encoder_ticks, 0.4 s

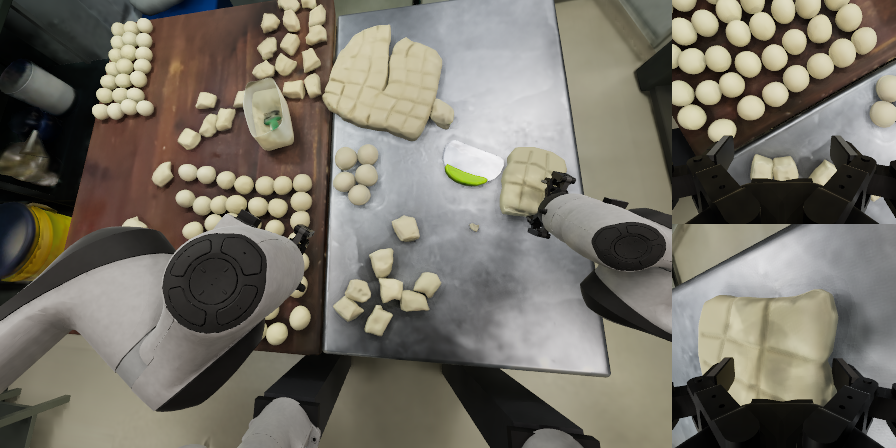R joints 103 -73 -107 -132 -120 121 127, 583 -319 50, 47 -15 -87, -84 22 -49, 85. L joints -59 -32 41 -148 38 119 -148, 401 231 266, 11 18 -98, 87 -50 0, 85. Camera 368 54 763, 21 18 -96, 4 -98 -17
3223,1221,829,552,684,3426,3488,85,1372,1687,2517,365,2476,3398,369,85

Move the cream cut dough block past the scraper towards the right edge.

3211,1216,835,573,675,3470,3445,85,1372,1687,2517,365,2476,3398,369,85
